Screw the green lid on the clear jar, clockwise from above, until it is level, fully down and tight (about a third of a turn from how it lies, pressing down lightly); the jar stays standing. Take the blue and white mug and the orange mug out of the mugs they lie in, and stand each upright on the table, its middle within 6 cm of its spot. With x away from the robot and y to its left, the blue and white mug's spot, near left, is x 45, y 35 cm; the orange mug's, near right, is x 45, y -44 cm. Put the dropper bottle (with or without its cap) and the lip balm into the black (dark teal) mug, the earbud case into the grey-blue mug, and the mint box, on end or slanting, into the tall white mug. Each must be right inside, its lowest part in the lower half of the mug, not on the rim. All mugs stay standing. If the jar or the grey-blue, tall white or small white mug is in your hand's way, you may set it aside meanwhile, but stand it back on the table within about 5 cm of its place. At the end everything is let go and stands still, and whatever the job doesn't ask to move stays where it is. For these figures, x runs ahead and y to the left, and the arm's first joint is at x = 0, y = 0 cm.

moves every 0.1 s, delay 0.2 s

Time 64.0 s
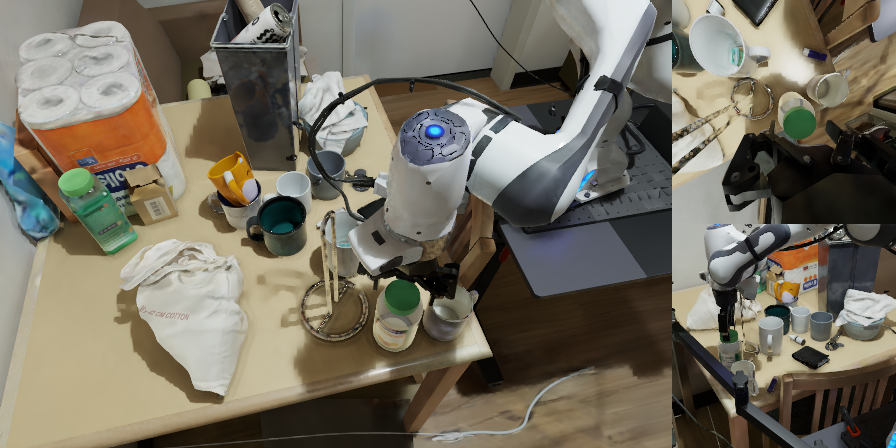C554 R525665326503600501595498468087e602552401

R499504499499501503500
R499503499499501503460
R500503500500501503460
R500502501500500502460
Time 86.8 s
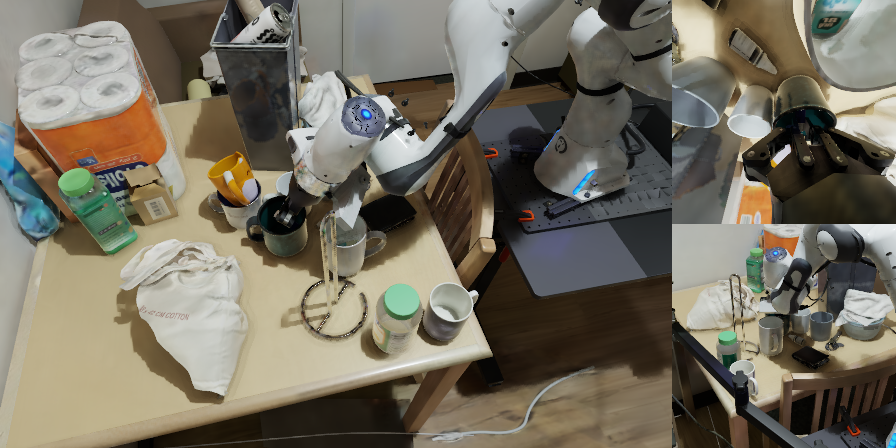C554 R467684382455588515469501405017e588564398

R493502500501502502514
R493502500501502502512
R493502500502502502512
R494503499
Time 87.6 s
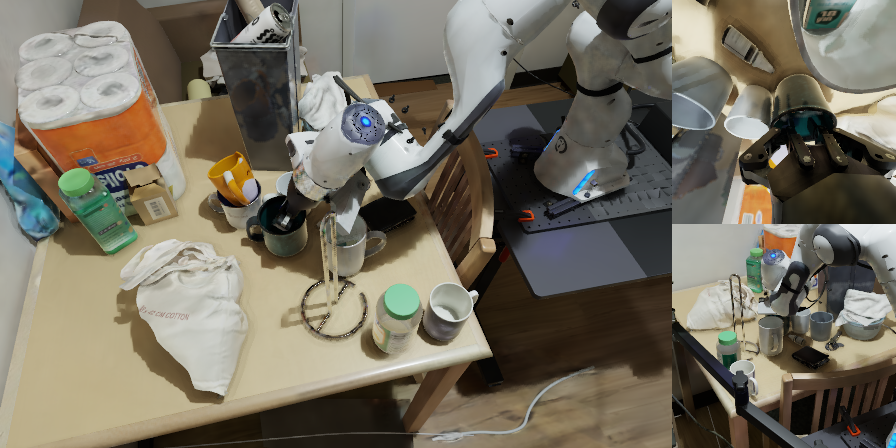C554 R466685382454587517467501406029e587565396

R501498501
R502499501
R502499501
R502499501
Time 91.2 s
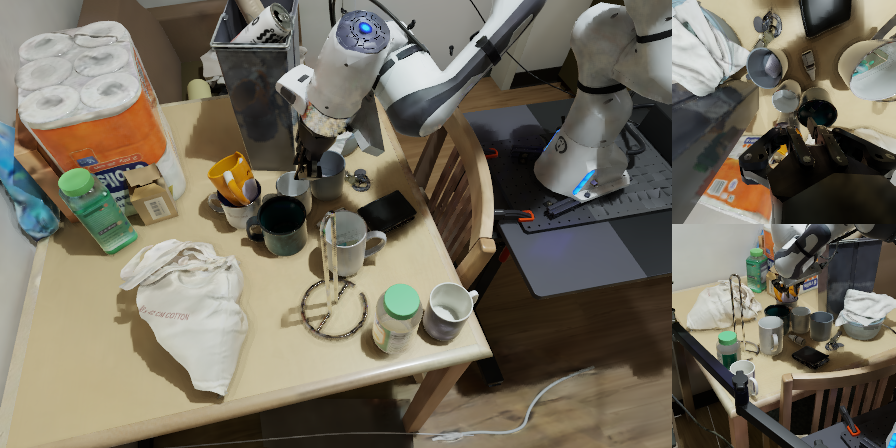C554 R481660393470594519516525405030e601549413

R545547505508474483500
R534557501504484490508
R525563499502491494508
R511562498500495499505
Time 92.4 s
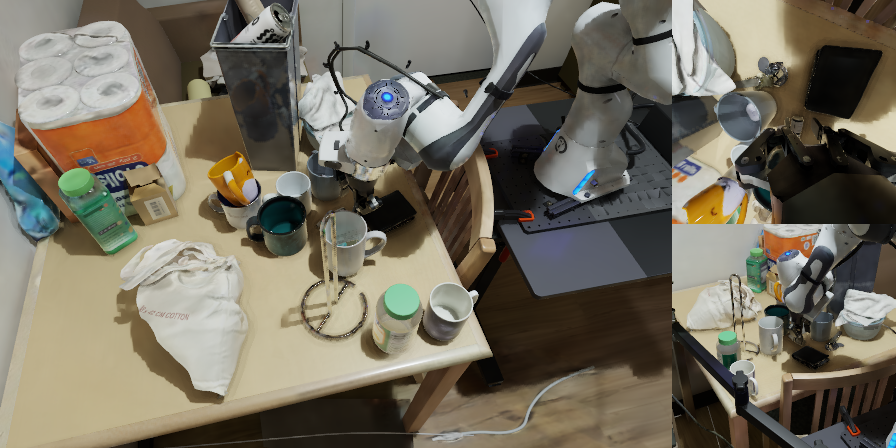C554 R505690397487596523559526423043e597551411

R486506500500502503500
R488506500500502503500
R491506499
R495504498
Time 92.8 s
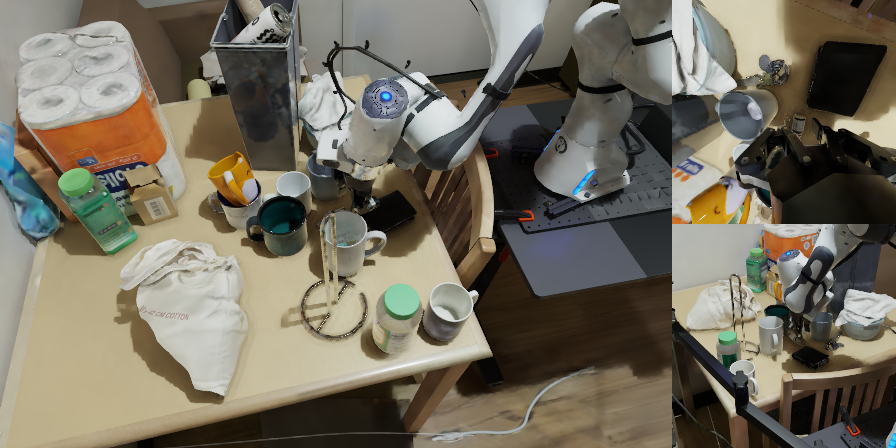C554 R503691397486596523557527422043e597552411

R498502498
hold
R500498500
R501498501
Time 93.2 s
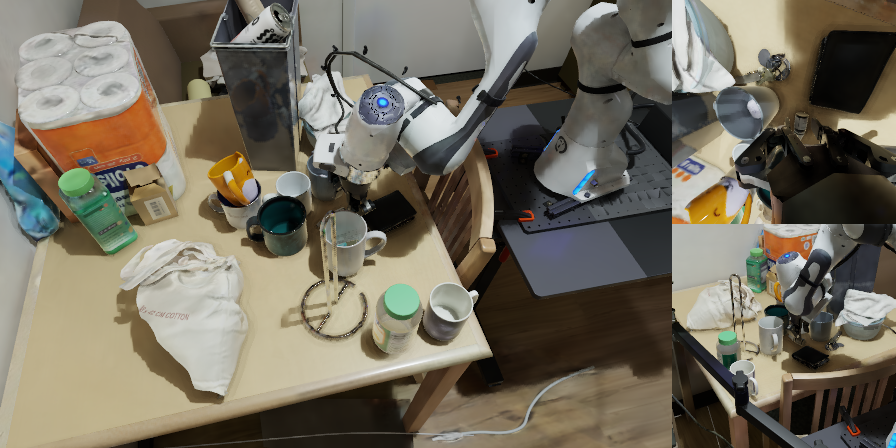C554 R501692397485596523556528422043e595553409

R501498501
R502498501
R502498501
R502498501
R502498501
R502498501
R503504501
R503509501
R503515501
R503520500
R502523500
R501524500
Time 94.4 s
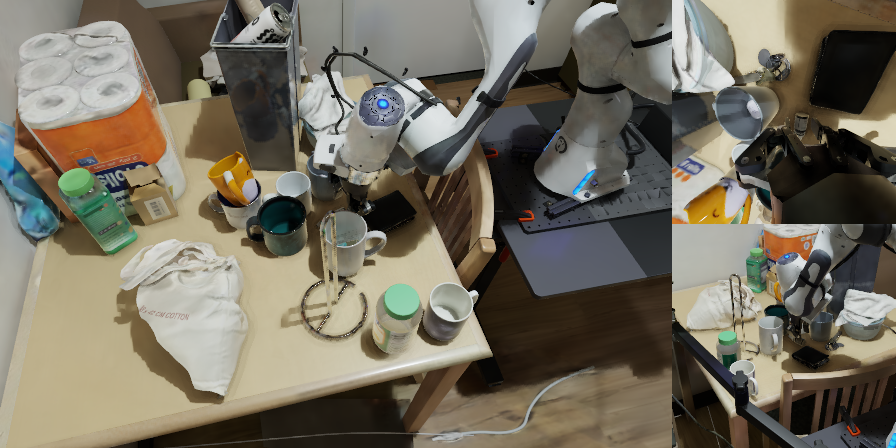C554 R502693397485596524556528422043e594554409

R500519500
R499513500
R498508499
R498505499
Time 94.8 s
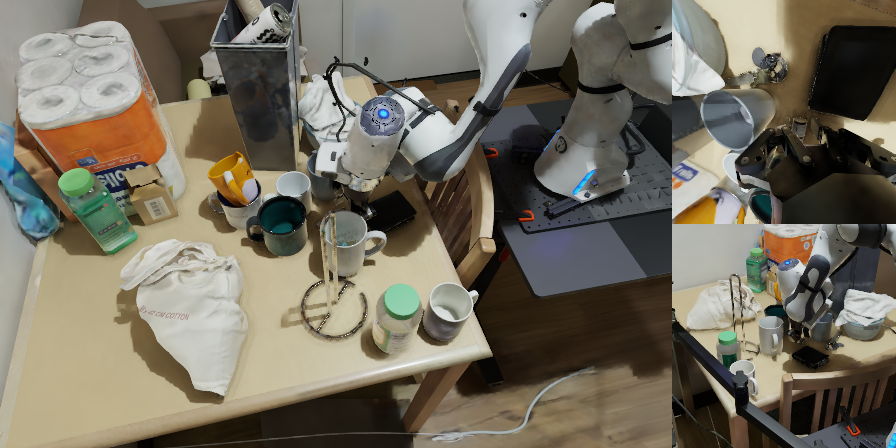C554 R502698397485596523556528422043e592556408

R498504499
R498503499
R498502500500500500460
R498501500500500500460
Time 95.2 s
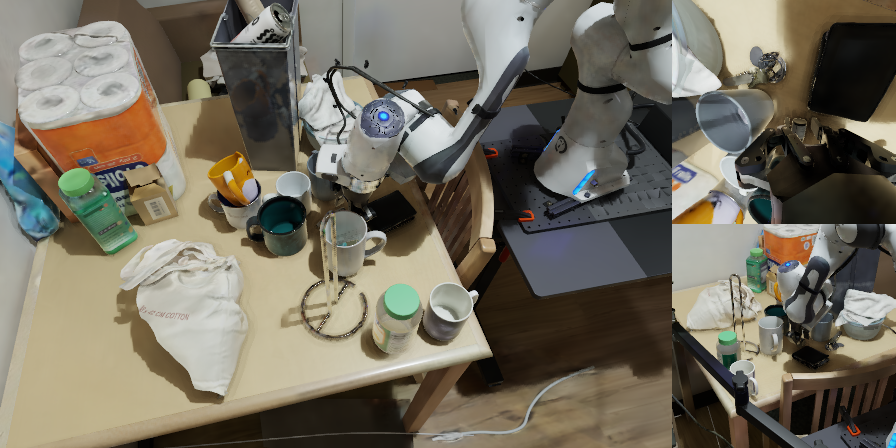C554 R502699397485596523556528422043e592556407

R498500500500500500461
R499500500500500500471
R500500500500500500474
R500500500500500499474
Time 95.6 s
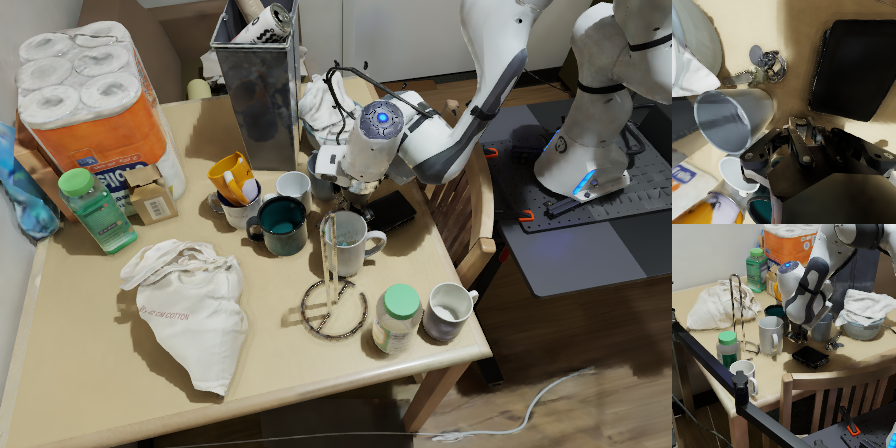C554 R502700397485596523556528422026e591557407

R500500500500500499474
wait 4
R502491500
R502482500
R502466500
R503452499
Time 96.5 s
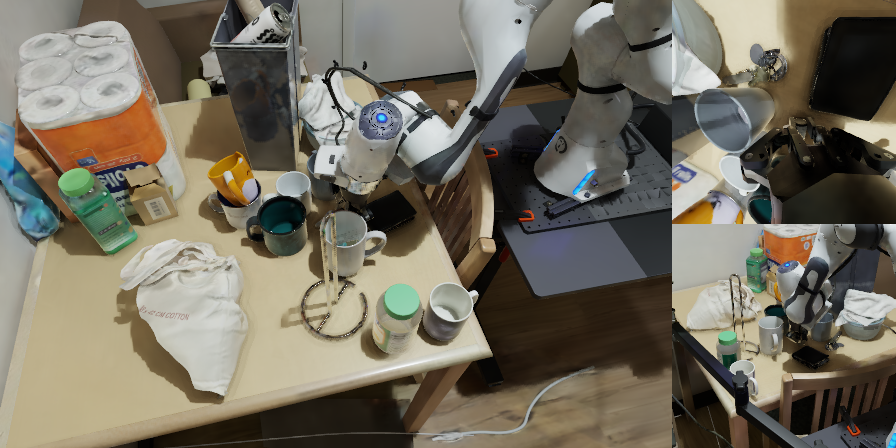C554 R501700397485596523556528422026e591556407

R507444498496506498490
R511441497493512496490
R516447496486524493490
R518454496481534490490
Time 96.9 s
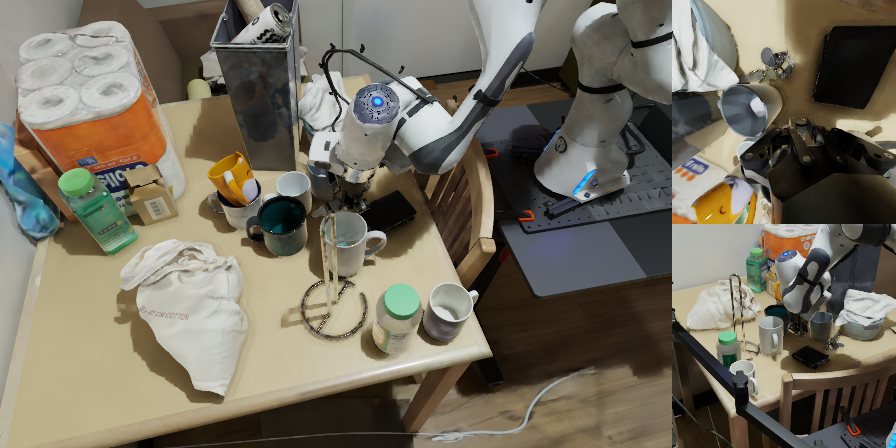C554 R500689397486596524553528420026e595553409

R516460495478541489490
R513463493477545488490
R509464486477548488490
R505463479476549487490
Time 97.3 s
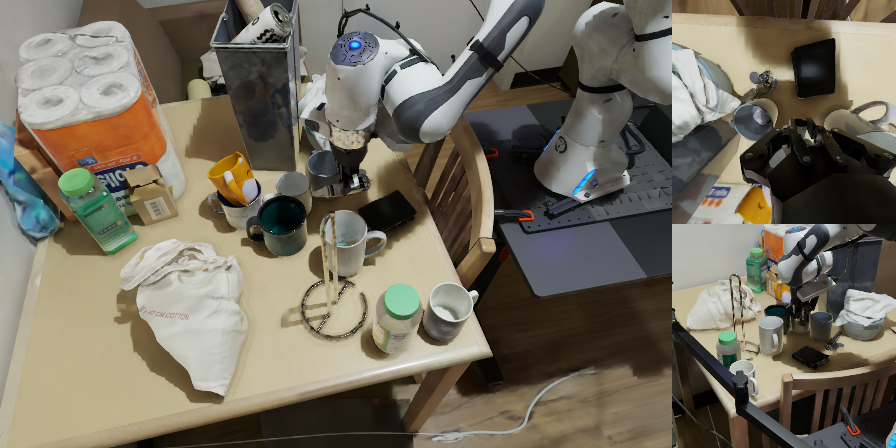C554 R503676396500600509524508403026e601549414

R500461472476549487490
R496459467476549487490
R492458465477549487490
R491458464477549487490
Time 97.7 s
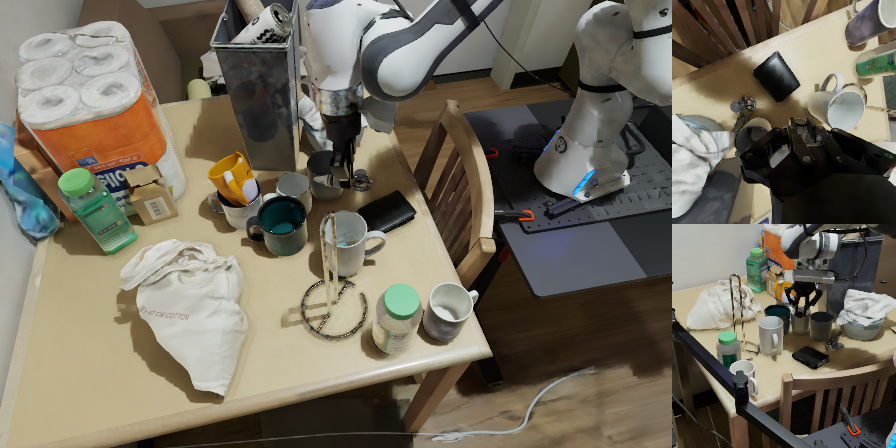C554 R502666390510598481474484405026e602547418

R488462466477550486490
R485466470476550486490
R480474476476550486490
R475482483476550486490
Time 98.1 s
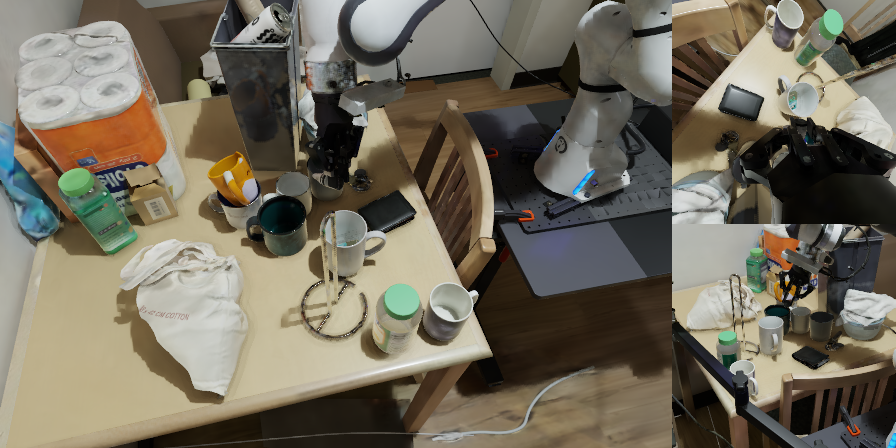C554 R497656380505589455430470435026e603547420

R469494490477551487490
R466504496477551486490
R460516502478551486490
R456525507478551485490
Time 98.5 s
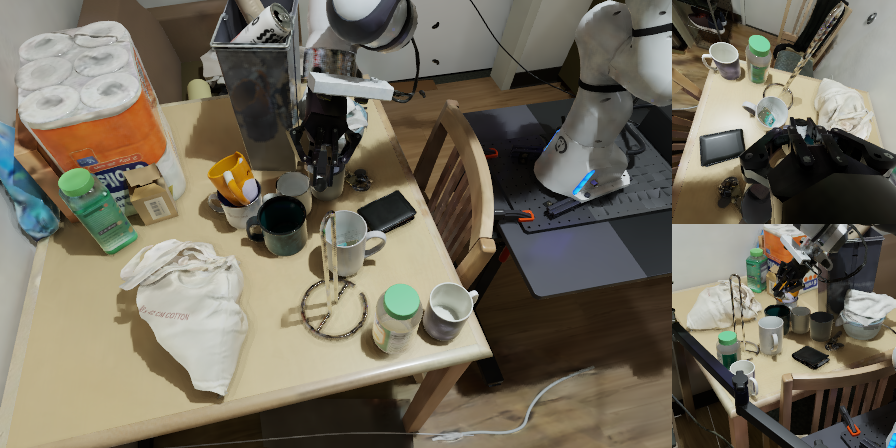C554 R487649374487575435406470484026e602547420

R454531511479548485490
R454534514480546486490
R460528513484536489490
R467521511488528491490
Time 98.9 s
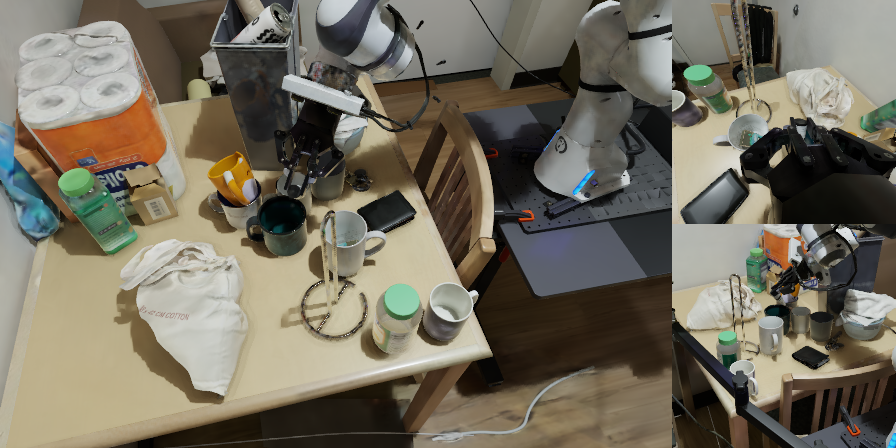C554 R474655376462562431408485536026e597550418

R478512508493518494490
R486505506496511496490
R492501504498507498490
R495499504499506498490
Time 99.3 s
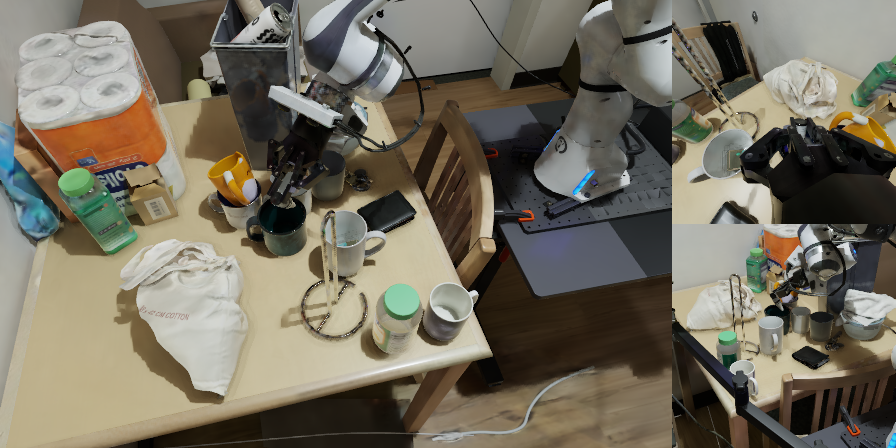C554 R466662378450557435419497559026e591554416

R497500505499505498490
R498501505499505498490
R499501504499503499490
R500501503
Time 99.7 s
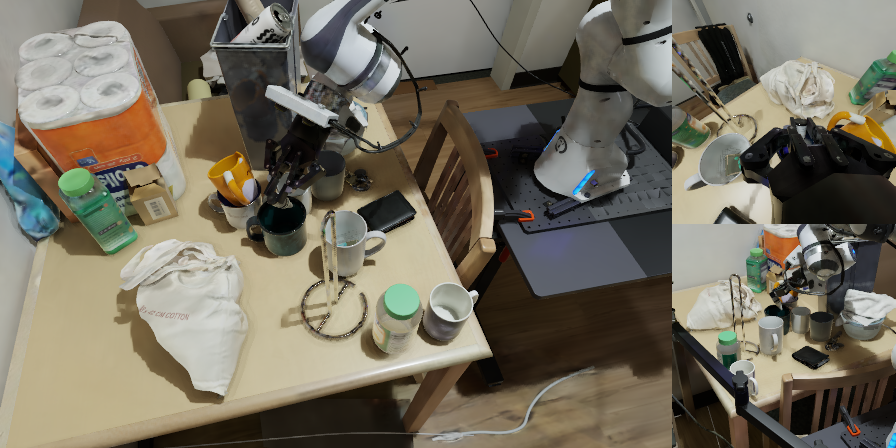C554 R465661378449557436421498562026e591555416

hold
hold
hold
R502501499
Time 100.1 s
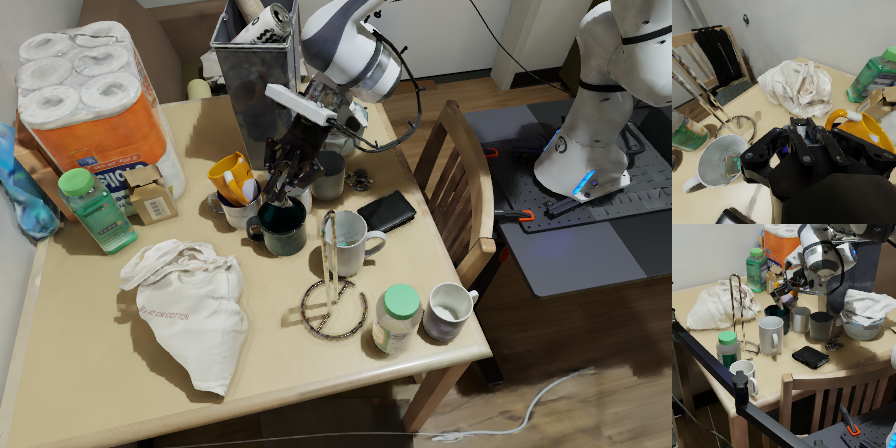C554 R464661379448557437423499563026e590555417

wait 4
R501508500
R501517500
R501530500
R501540499
R500541499
R498537499
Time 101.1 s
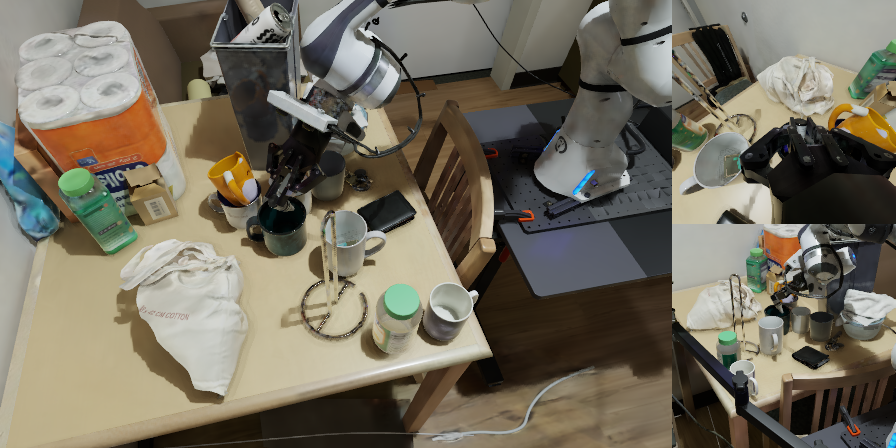C554 R465666379448557437423500564026e589556416

R495527499
R492519498500498503490
R491509498499498503490
R492503497499498503490
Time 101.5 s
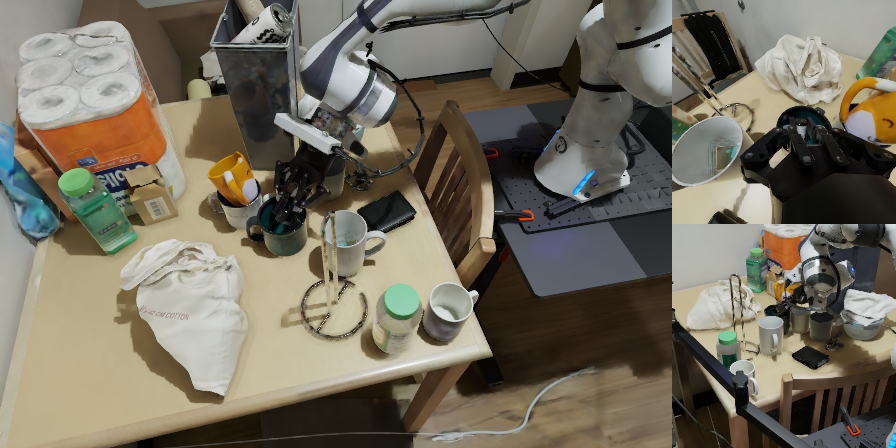C554 R467678380448559438424501565026e584560415

R493498497499498503490
R493496497499498503490
R494496498499498503514
R494497498499498503510
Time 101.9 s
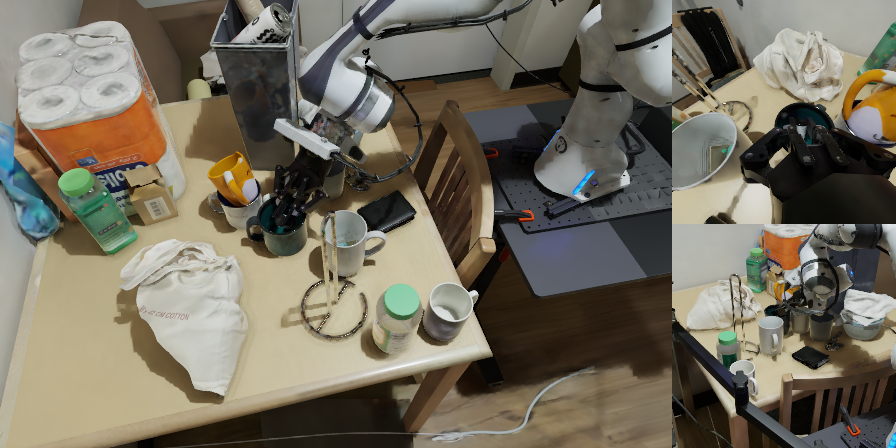C554 R466681380448559438424500565026e582562414

R495498499499498502510
R497500499
hold
hold
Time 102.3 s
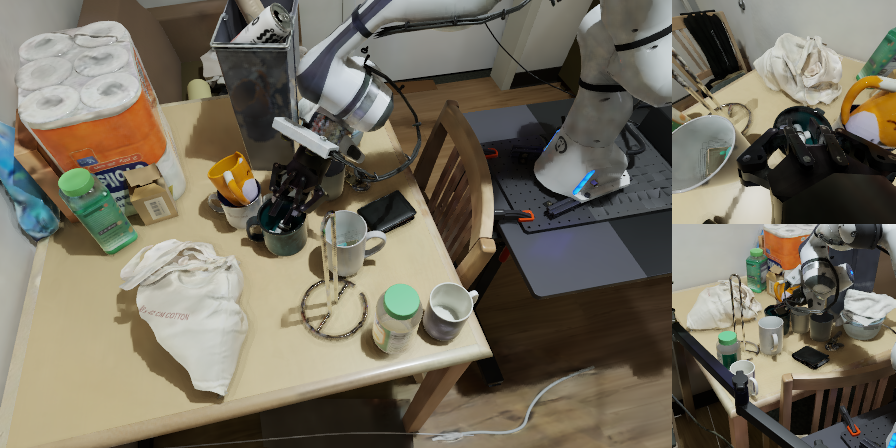C554 R465680379447558437423499564036e582562415

hold
hold
hold
hold
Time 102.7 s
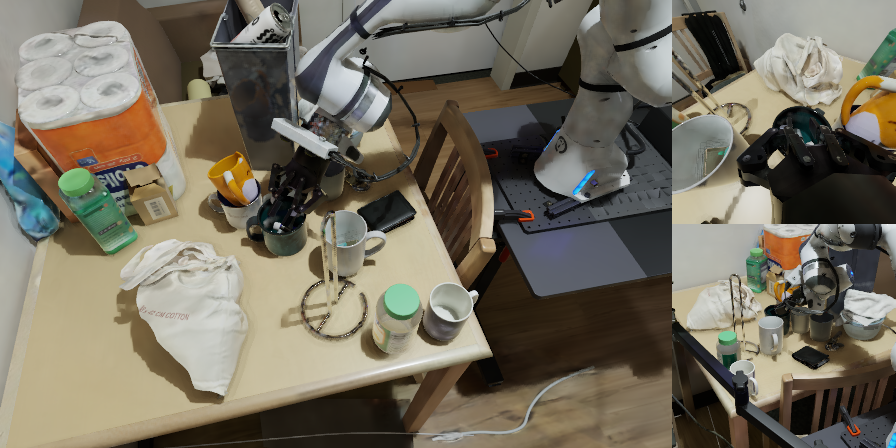C554 R464680379448557437423499563036e582563415

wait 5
R501490500
R501480500
R504465500504499498500
R508453500508497495500
R515453499518495489500
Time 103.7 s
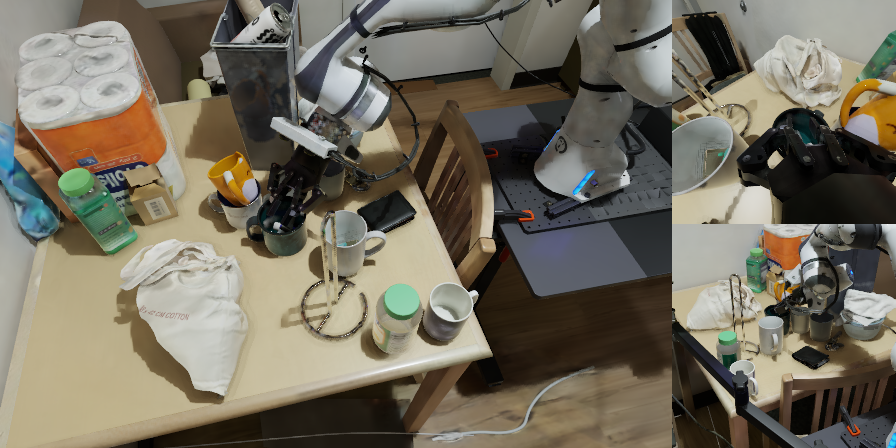C554 R464678379448557437422499563036e583562415

R521460498523494486500
R521471498521496488500
R525477499525495486500
R526483502526494485500
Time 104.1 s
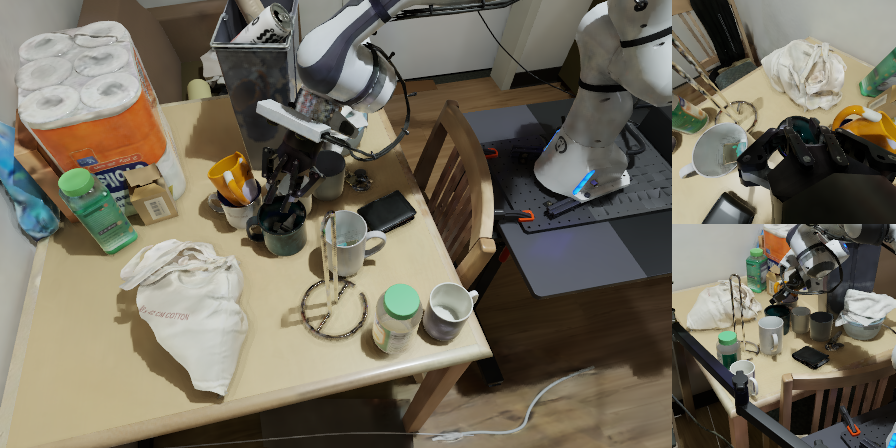C554 R465667377459570442417497556036e589557414

R523487506523496487500
R518483507524492487500
R514480510526488486500
R502479520529481486500
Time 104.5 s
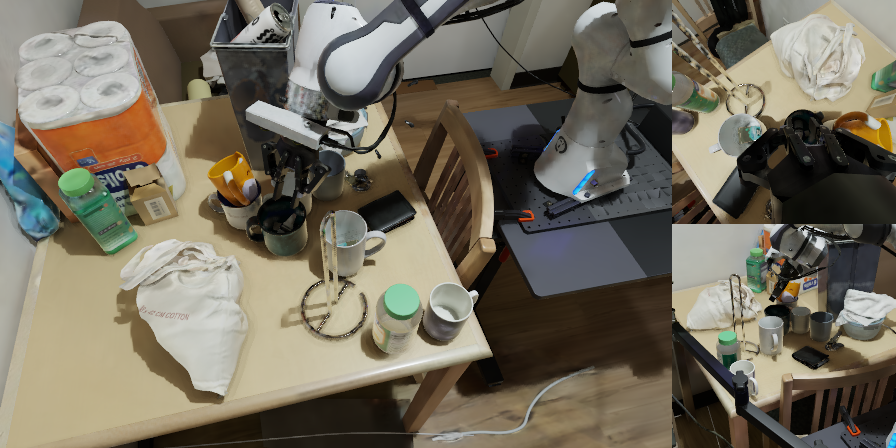C554 R471663376473587459412495548036e594554411

R490479527529476487500
R470486537527469491500
R455493545524463493500
R443500551521457494500
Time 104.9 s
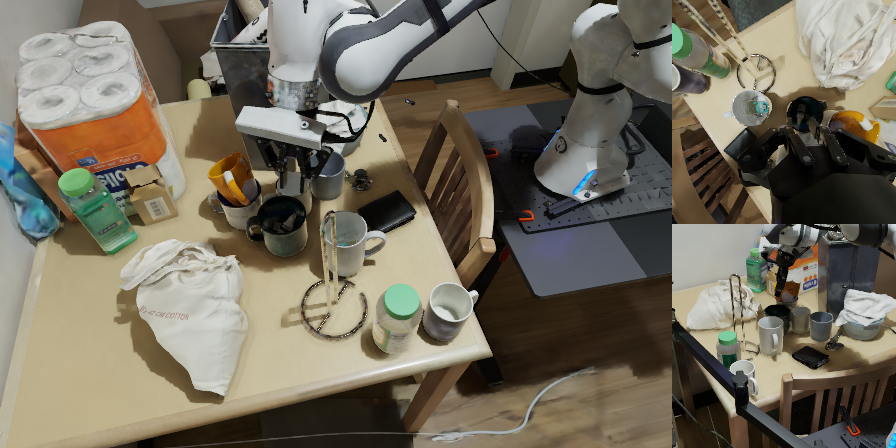C554 R474656381492598480403497526036e593555409

R437502555520454494500
R437502552518456494500
R440501546516458495500
R450506533513466496500
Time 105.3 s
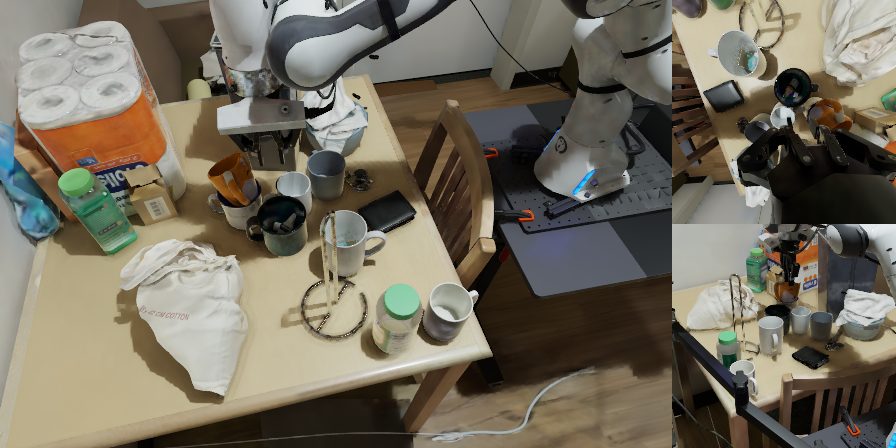C554 R462654396502600499401502485036e580567408

R460510524511472497500
R473515512508481498500
R482516505506488499500
R489510500504493500500
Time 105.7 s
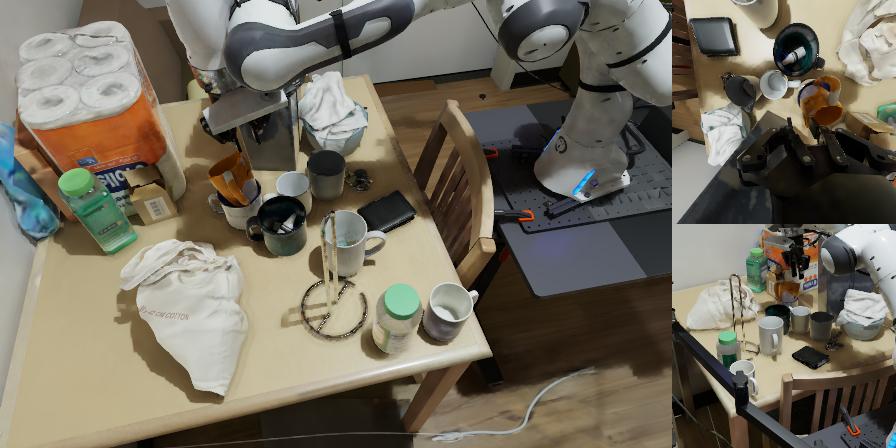C554 R451657408505599512411510455036e568583410

R494503498503496500500
R496497498502497500500
R497494499502497500500
R498494499502497500500
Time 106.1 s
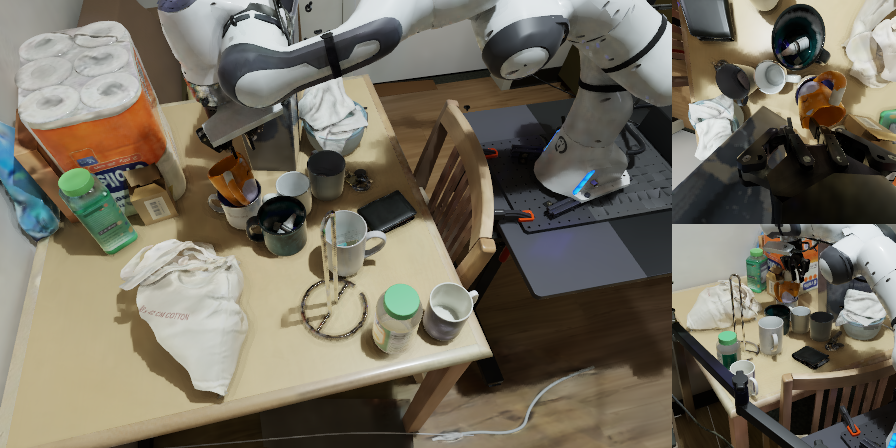C554 R448661409505599514414512450036e565590411

R498496499
R499498499
hold
hold
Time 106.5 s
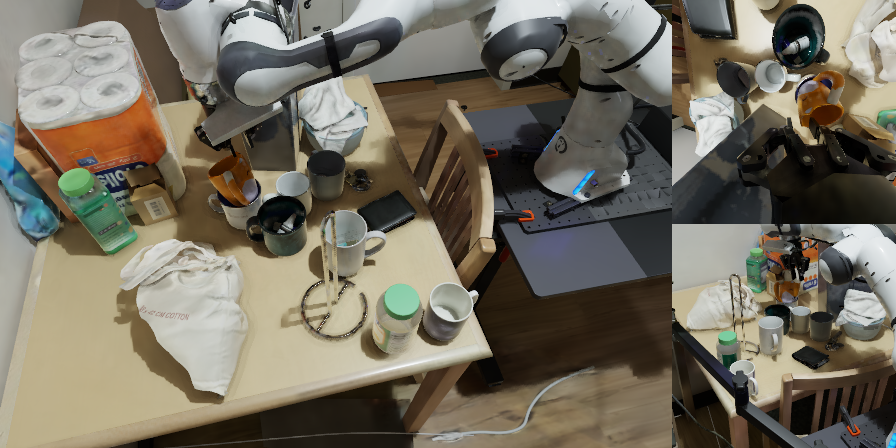C554 R447660409505599516415512448036e564590411

hold
hold
hold
hold
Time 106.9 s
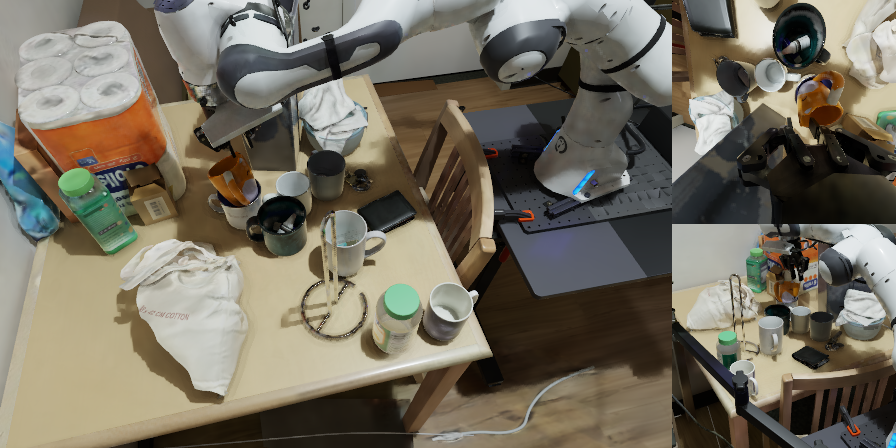C554 R447660408505599517416513448036e564591411

R501505499
R501511499
R501519499
R501525499
R500526499501500501500
R500524499
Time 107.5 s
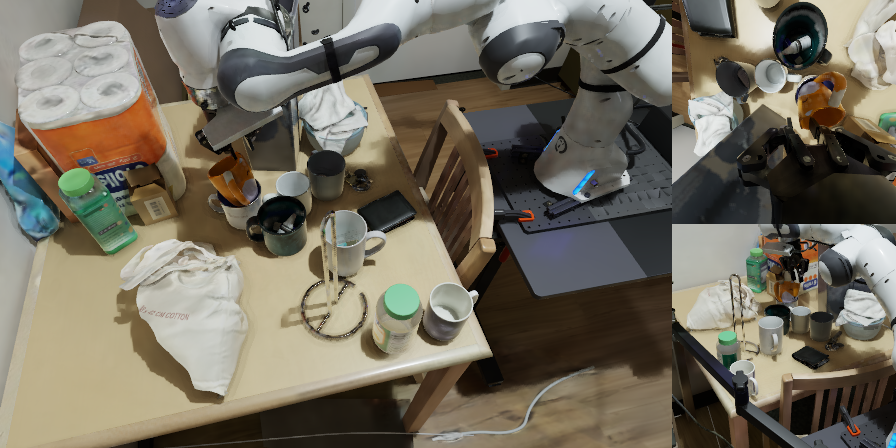C554 R447663408506598517416514447036e564592411

R500516499
R500508499
R500503499
hold
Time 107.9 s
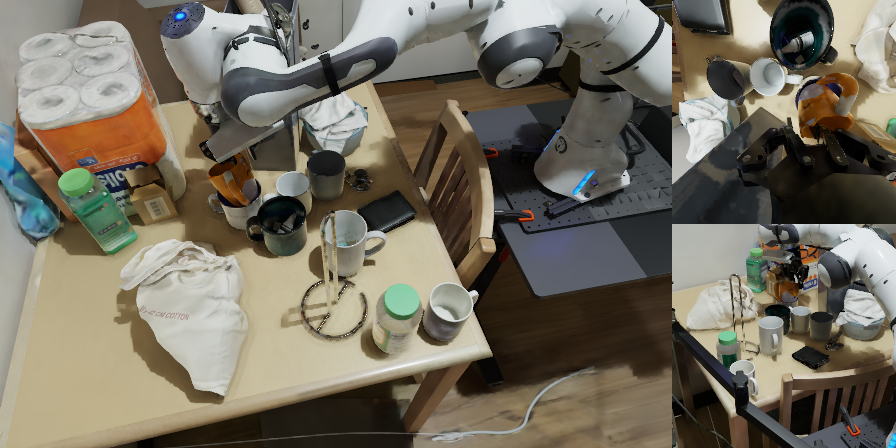C554 R447669408506598517416515447036e563593410

R500501499500501502464
R500501499500501502464
R502500499501501501467
R504499500501501500478
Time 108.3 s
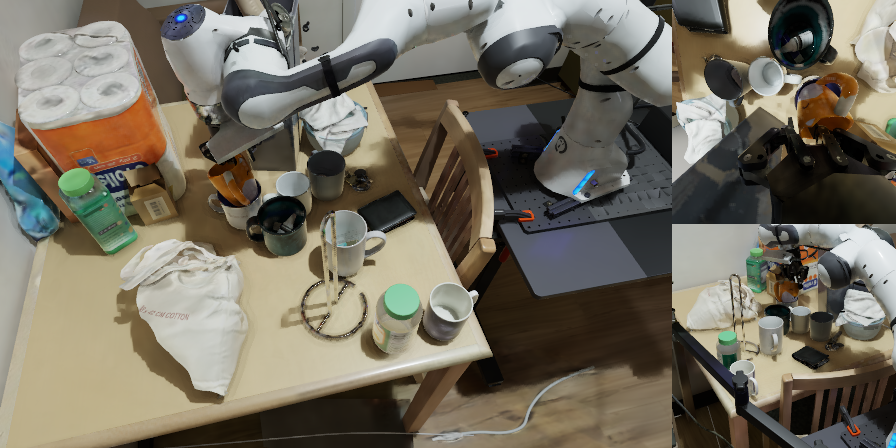C554 R447669408505598517416514447027e563593410

R504498501501502500488
R504498501500502500491
R503498501500501499491
R502498501500501499491
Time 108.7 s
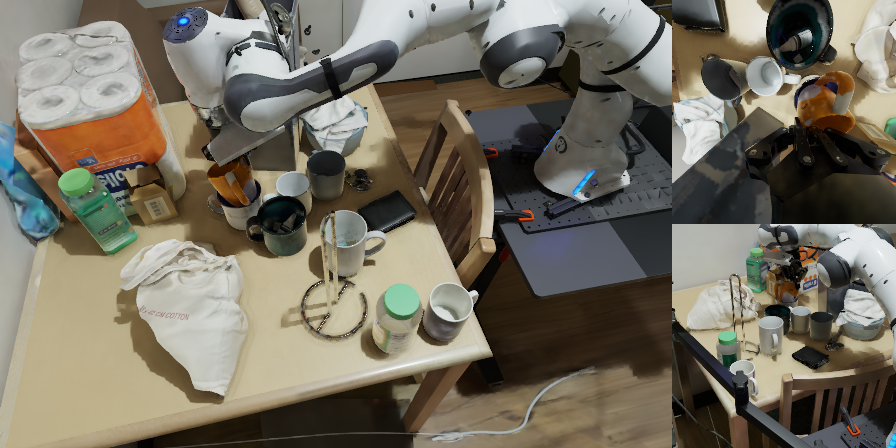C554 R447670408504598518416513447009e564593409

R501498500
R501498500
R501498500
R501498500
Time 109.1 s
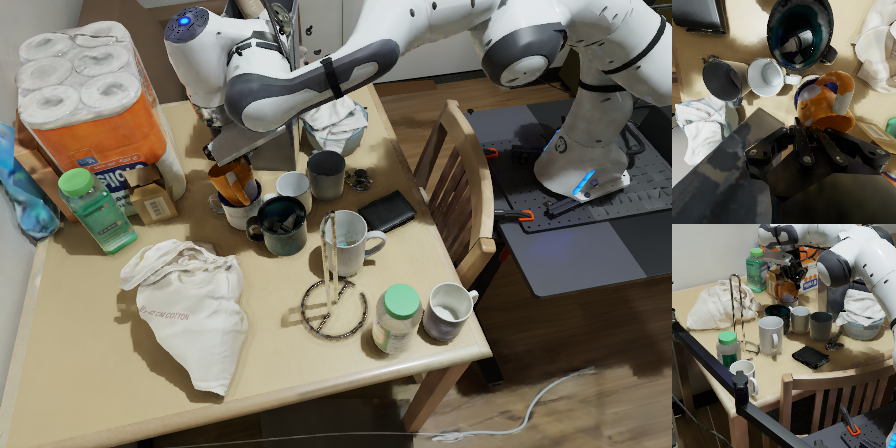C554 R447670408505598518416513448009e564592409

R500491500
R499484500
R498474500
R497466499
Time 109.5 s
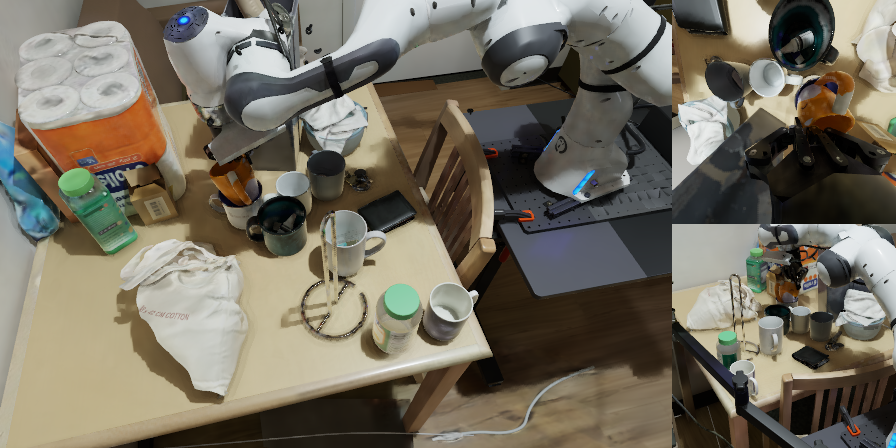C554 R448669408506598518416514448009e564591409

R502463499
R507464499
R525469499
R542473499
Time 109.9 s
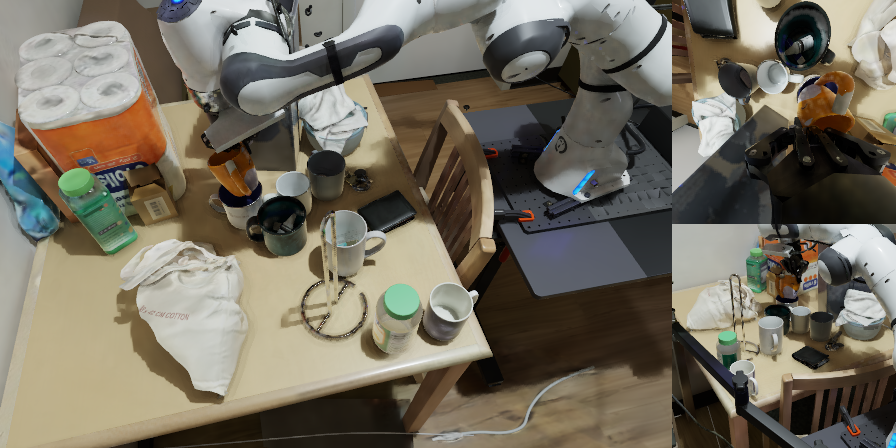C554 R449661409506598518415515449009e566589409

R562475499
R577474498498498500491
R591476500497498499491
R603485505497499497491
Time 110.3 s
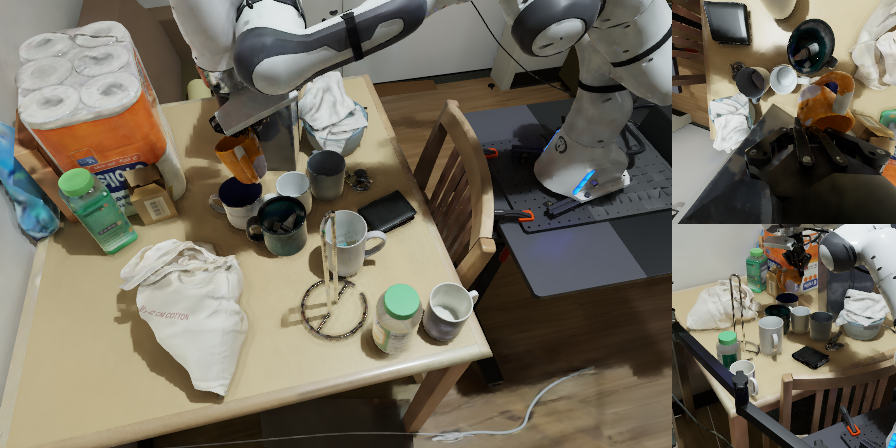C554 R456651408505598519415514449009e574575408

R609499518498500495491
R609508527498500495491
R597511541499499497491
R581504548
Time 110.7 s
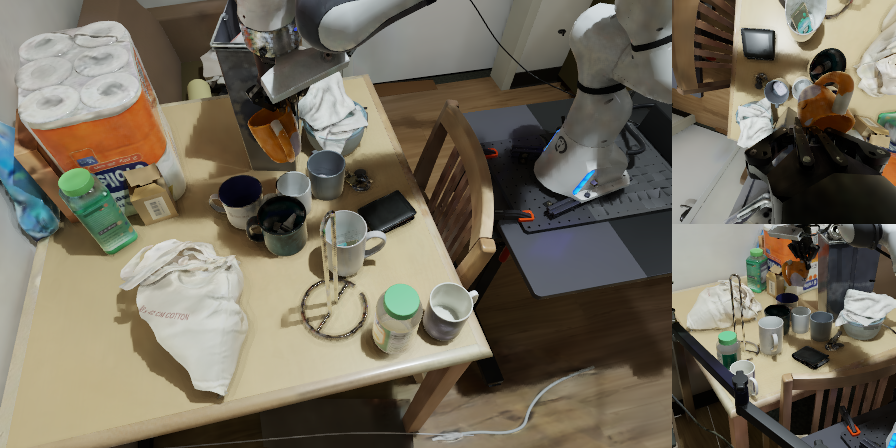C554 R478638409505598518415514449009e594554411

R558495557498498505491
R542490564498499507491
R527490570499499509491
R517492574499498509491
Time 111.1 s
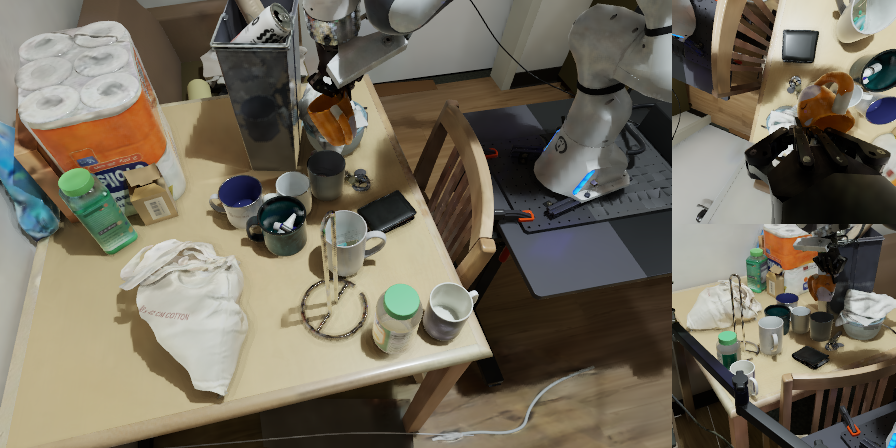C554 R503641426511597520416519450009e612543422

R510494577500497508491
R506494578500497508491
R503493579501497508491
R501492580502497508491
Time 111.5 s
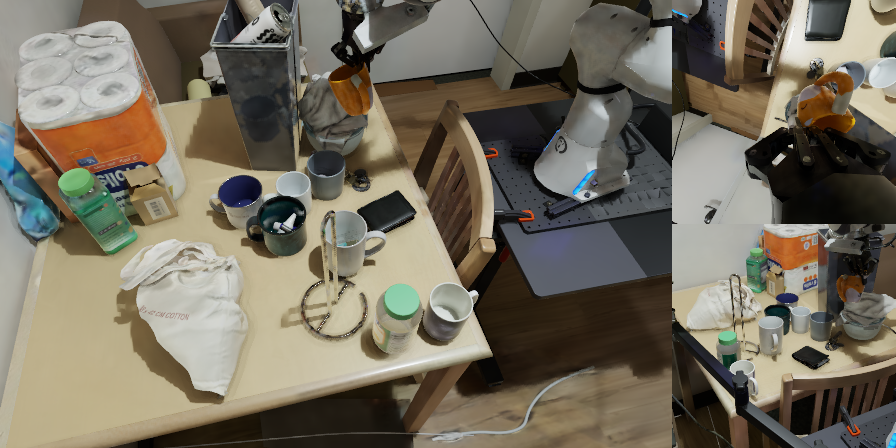C554 R512641449508598520414516451009e623540433

R500492581502497508491
R500491582503497508491
R500490583503497508491
R499490584504497508491
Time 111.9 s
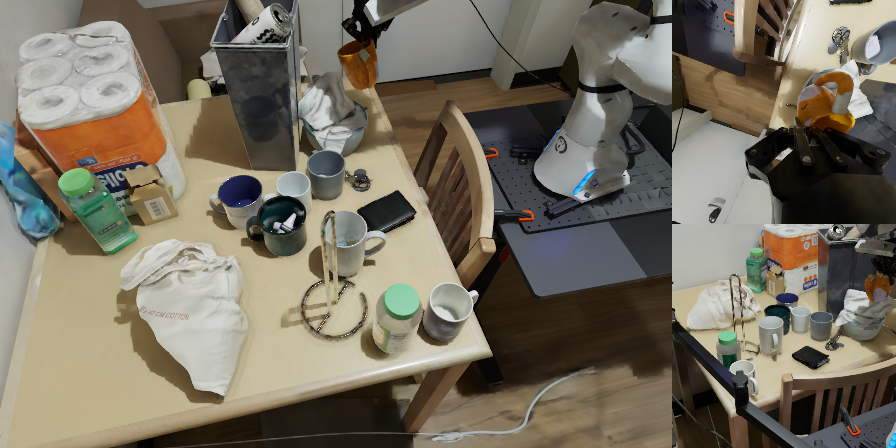C554 R517642473505598520413514452009e627539438

R498491582504497508491
R497493581505497508491
R493504572508497509491
R489514564510498511491
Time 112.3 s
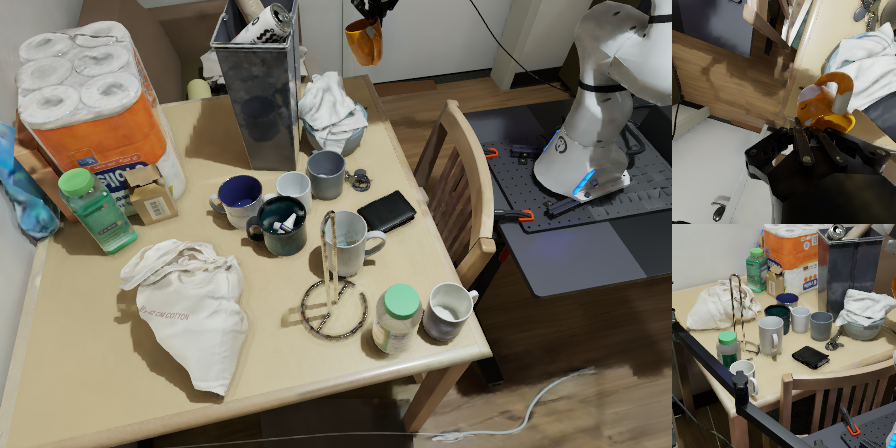C554 R522642496500598521413510453009e628540441

R485531550513500515491
R484544542516501518491
R484554534517501519491
R485559528516502519491
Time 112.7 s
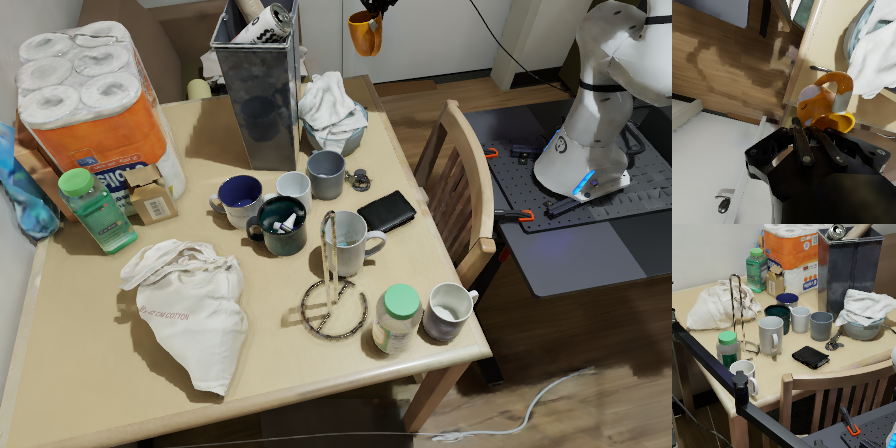C554 R523649512490596527411504454009e625540441

R485555523514502515491
R485549521512501511491
R483536520509500507491e438527492
R482524520507500505491
